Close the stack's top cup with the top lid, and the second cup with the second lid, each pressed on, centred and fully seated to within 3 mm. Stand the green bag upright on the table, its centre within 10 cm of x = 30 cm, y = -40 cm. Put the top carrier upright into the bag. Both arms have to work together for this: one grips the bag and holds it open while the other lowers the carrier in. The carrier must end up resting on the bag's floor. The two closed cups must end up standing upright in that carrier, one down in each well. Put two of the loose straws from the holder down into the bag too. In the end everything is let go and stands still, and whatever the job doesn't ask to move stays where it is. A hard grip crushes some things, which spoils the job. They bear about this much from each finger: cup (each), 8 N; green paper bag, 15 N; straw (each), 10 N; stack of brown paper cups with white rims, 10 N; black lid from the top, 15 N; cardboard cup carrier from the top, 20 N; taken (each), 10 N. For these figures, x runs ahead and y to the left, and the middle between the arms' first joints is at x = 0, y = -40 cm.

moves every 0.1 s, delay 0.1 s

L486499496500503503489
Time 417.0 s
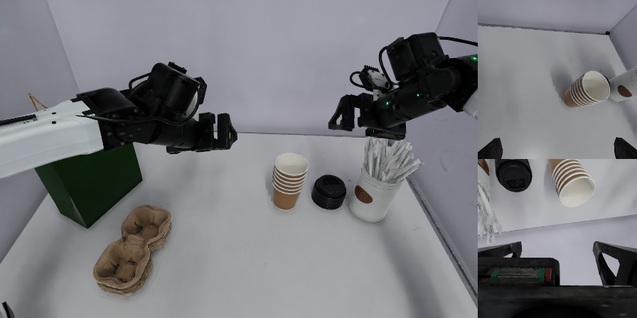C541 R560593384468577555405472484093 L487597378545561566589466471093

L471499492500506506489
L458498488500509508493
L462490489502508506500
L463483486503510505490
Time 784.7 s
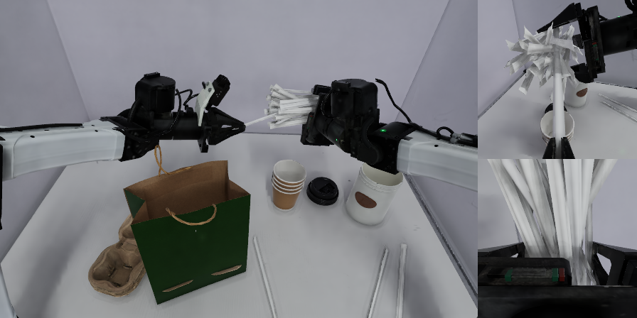C541 R541591403483527595514405530080 L503594386595517527527503404004

R519490501
R519489501
R519488500
R520486500
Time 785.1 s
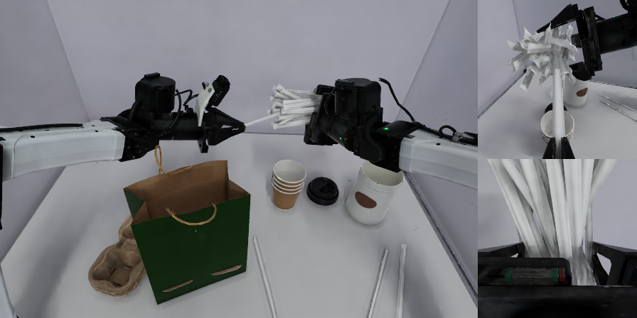C541 R543592404483528594513406531080 L503594386595517527527503404004

R521484499503502500500
R520484499503502500500
R518484498503502500500
R514485497503501500500
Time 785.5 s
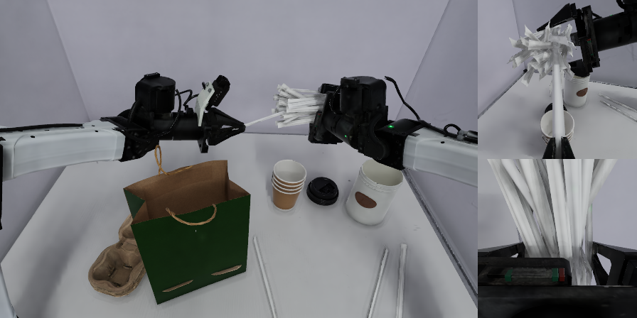C541 R546592405483529594513406531080 L503594386595517527527503404004

R511486496503501500500
R510486496503501500500
R509486495503501500500
R508487496503501500500
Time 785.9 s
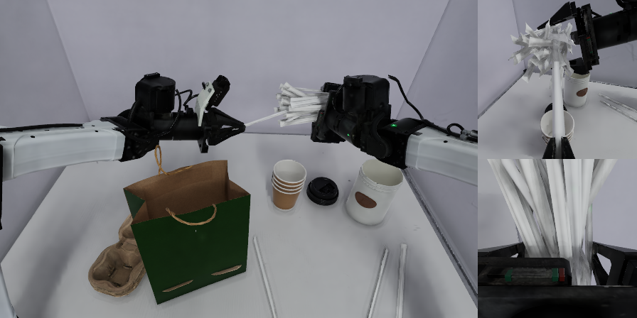C541 R548591405484529594513406531080 L503594386595517527527503404004

R506491497
R504498499
R502503501
R499505501
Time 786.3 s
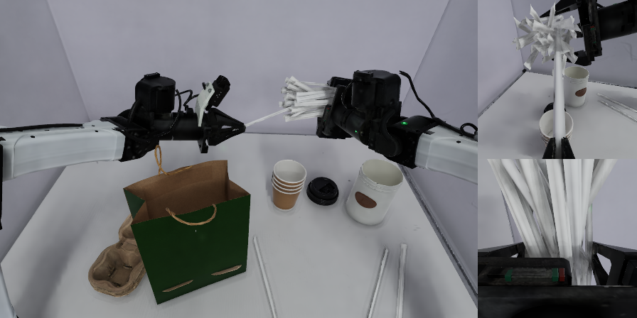C541 R550587404484526595514405528080 L503594385595517527526503404004

R498503501
R498502501
R498502501
R498502501
R498502501
R509499504
R520496507
R531492509
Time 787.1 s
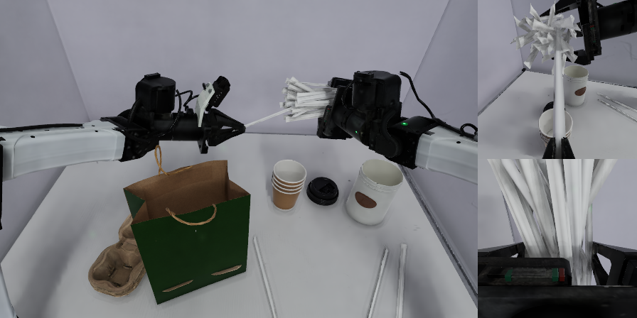C541 R551587404485526595514405528080 L503594385595518526526502404004

R536489510
R535485507
R532482504500496500500
R530479502500495500500
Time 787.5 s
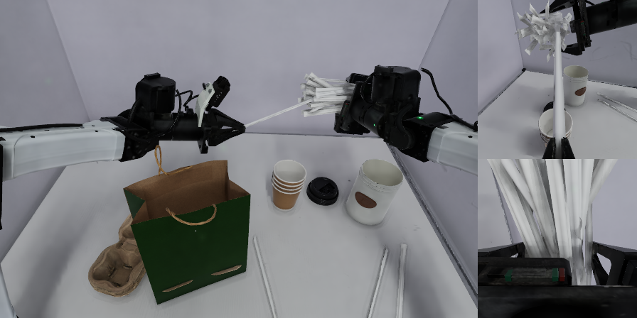C541 R563587409489526596514405528080 L503594385595518526526502404004

R529477502500495500500
R529475503501495500500
R528471504502495501500
R527472501503495496500
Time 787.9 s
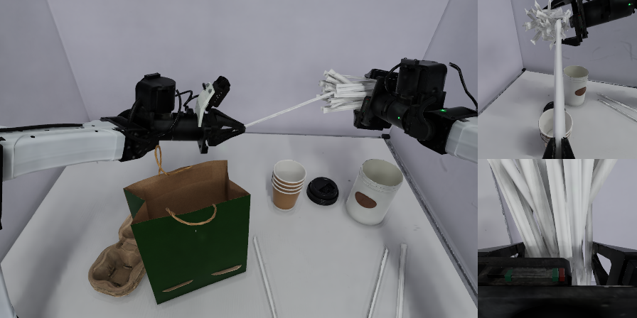C541 R574585412489528595514405529080 L503594385595518526526502404004

R526474498504495491500
R519480492506495484500
R513483488507495480500
R510486485508495477500
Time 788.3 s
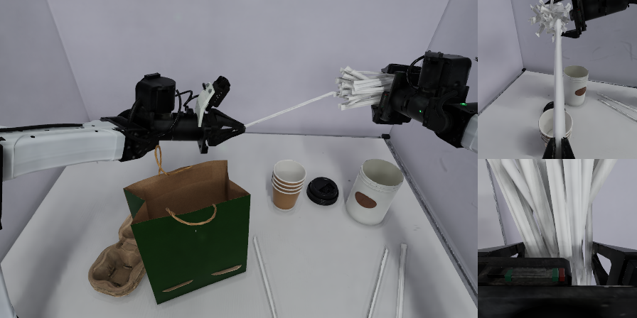C541 R583582413490527596505404527080 L503594385595518526527502404004

R510491485508496475500
R513495488509497474500
R514495489509498473500
R514494489510498473500
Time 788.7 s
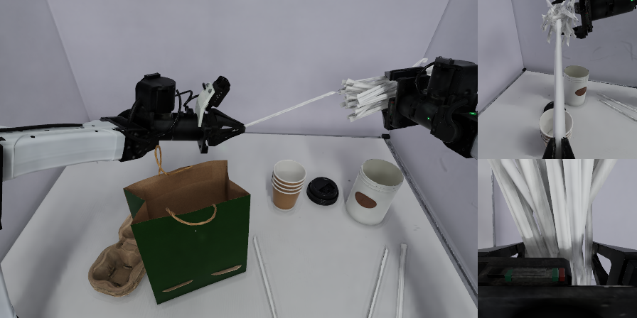C541 R586583409491524597482404522080 L503594385595518527527502404004

R514491489511499473500
R513490489512499472500
R513490490512499472500
R511491490512499472500
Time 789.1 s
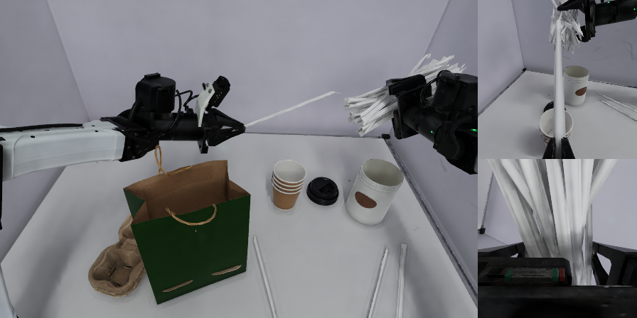C541 R589585406493519598458410515080 L503594385595518527527502404004

R510491490511499473500
R508492489512499473500
R507492489512499473500
R506493489512499473500
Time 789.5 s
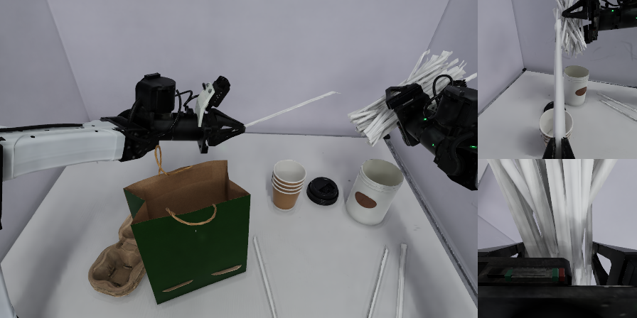C541 R591587403494514599437423507080 L503594385595518527527502404004

R505493489512499473500
R504493489512499473500
R503493489512499473500
R502494489512499473500
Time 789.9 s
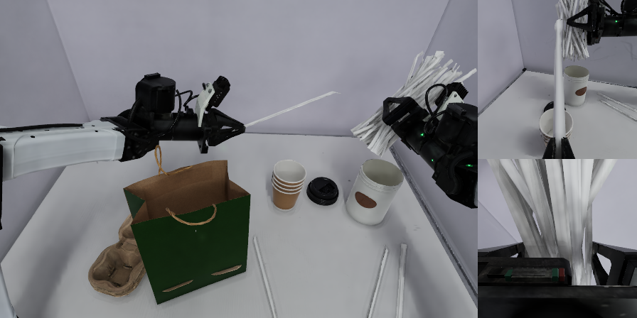C541 R591590400494508600420441500080 L503594385595518527527502404004

R500494489513499473500
R499495488513499473500
R498495488513499473500
R497494488513500473500
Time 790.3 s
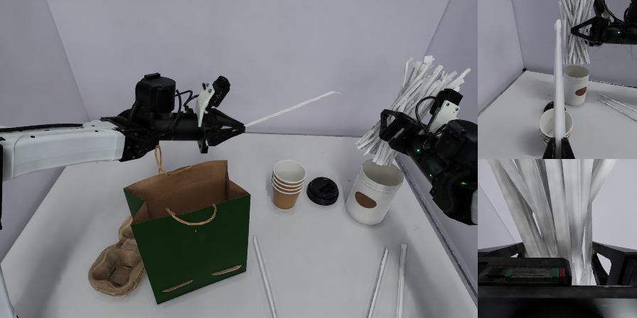C541 R592593397494502600407463495080 L503594385595518527527502404004

R496493488513500473500
R495497488513500474500
R496500490512500477500
R496502492510500481500
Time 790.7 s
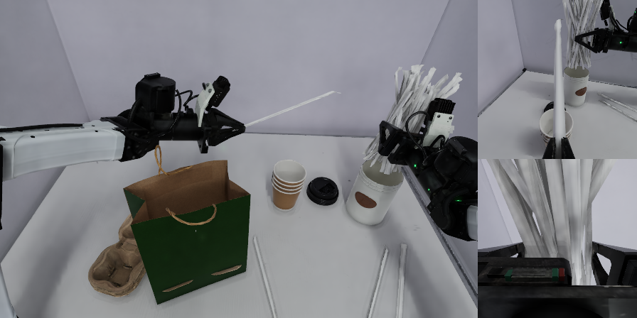C541 R592596393494495600401488494080 L503594385595517527527502404004

R496503496507499487500
R495506500505499493500
R495508501502498496500
R496510502
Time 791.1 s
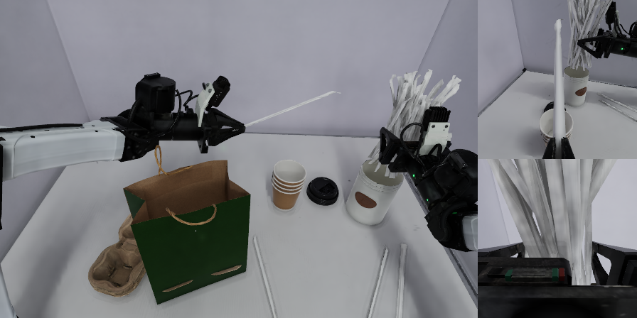C541 R592597391494488599400501494080 L503594385595517527527502404004

R495511501
R495512501
R495512502
R495509502
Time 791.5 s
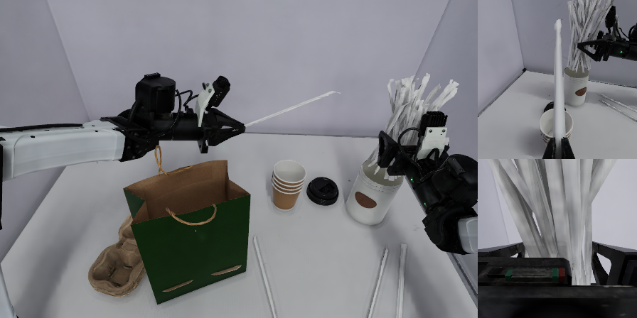C541 R592599391494488599400503495080 L503594385595517527527502404004

R495505502
R495503502
R496504502
R496505502
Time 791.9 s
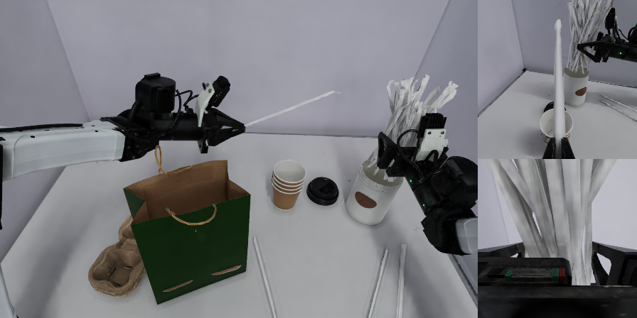C541 R592600391494487599400503495080 L503594385595517527527502404004

R496504501
R496502500
R497500500
R498500500
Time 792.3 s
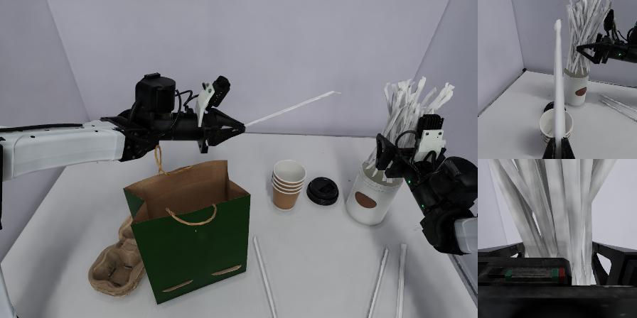C541 R592601392493488599400503493080 L503594385595517527527502404004

hold
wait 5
R501501501
R502502502
R502504503
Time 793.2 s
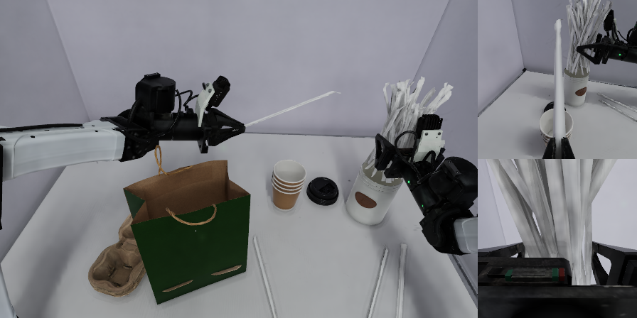C541 R591601392492488599400503492080 L503594385595517527527502404004

R503504503
R503504502
R503504501
R503504500
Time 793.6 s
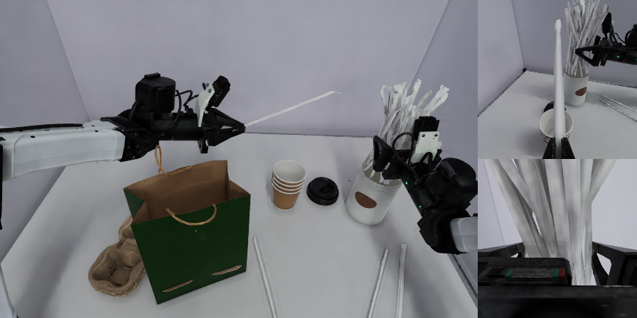C541 R591603393492489599400503492080 L503594385595517527527502404004

R504506499
R504506499
R504505499
R504506499
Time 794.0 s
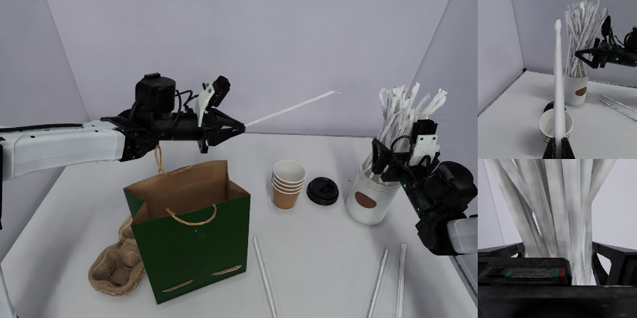C541 R591605393492489599400503492080 L503594385595517527527502404004

R504506499
R504506499
R504506500
R504505500
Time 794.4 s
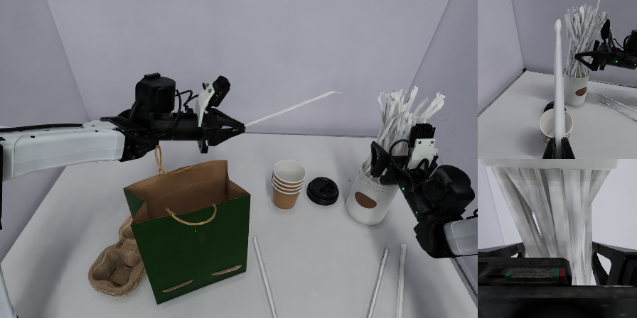C541 R591607392491489599400503492080 L503594385595517527527502404004

R504506499
R503506499
R504505499
R504503499
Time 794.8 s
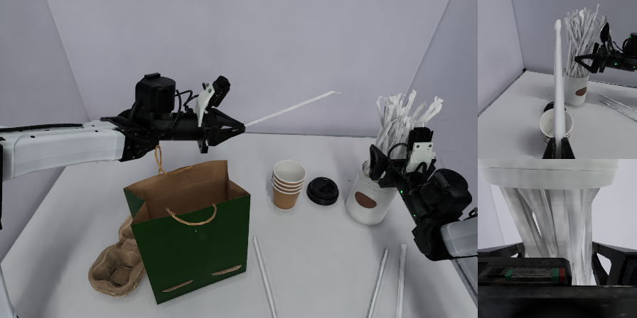C541 R591610392491489599400503492080 L503594385595517527527502404004

R504501499
R504499499
R504499500
R504500500
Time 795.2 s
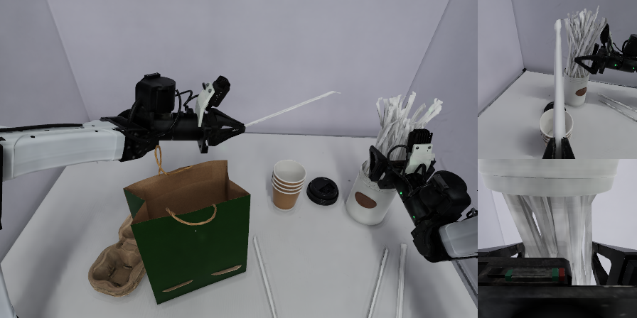C541 R591610392491488599400503492080 L503594385595517527527502404004

R503501500
hold
R501504500
R501506501
